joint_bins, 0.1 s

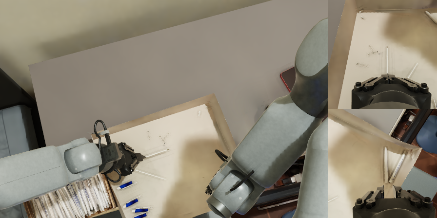R joints 41 59 -131 136 -134 43 -5, 160 -185 90, 0 -1 -100, -87 -49 0, 22. L joints -17 -62 102 -93 -58 14 7, 344 -24 31, 0 -53 -85, -100 0 0, 2. Camera 152 -24 1248, 25 -8 -96, -32 -95 0

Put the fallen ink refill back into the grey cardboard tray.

128 128 128 128 128 128 128 63 129 128 128 130 129 127 128 0
